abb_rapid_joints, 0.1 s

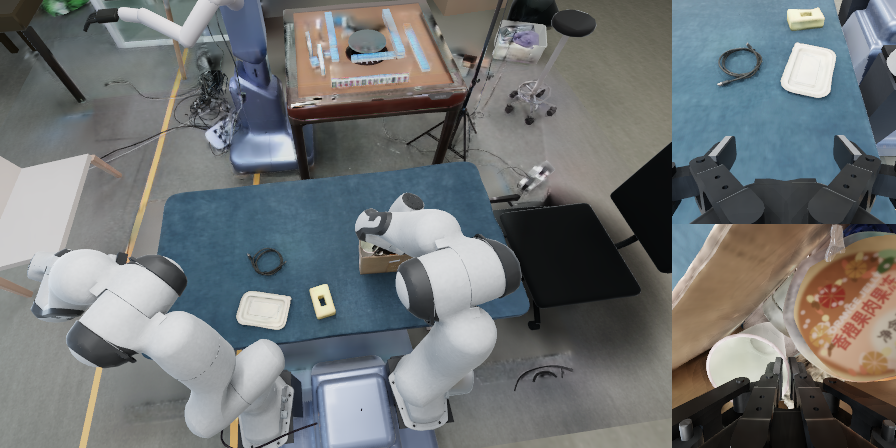R joints 31 4 -25 -149 34 152 -24, 437 -186 96, 3 24 -97, -71 -68 -19, 7. L joints 36 19 19 -112 -30 89 111, 348 547 197, 1 -71 -71, -100 -2 0, 85. Camera -101 -3 1233, 50 -3 -86, -11 -99 -3
T_ROB_R: MoveAbsJ [31.3,3.8,-25.2,-149.1,34.2,151.6,-23.7], vmax, fine, tool0;
T_ROB_R: g_MoveTo 6.6;
T_ROB_L: MoveAbsJ [36.3,18.8,18.9,-112.3,-29.5,89.2,111.1], vmax, fine, tool0;
T_ROB_L: g_MoveTo 84.8;

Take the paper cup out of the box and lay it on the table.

T_ROB_R: MoveAbsJ [30.9,2.5,-25.7,-149.7,32.4,151.0,-22.8], vmax, fine, tool0;
T_ROB_L: g_MoveTo 85.0;
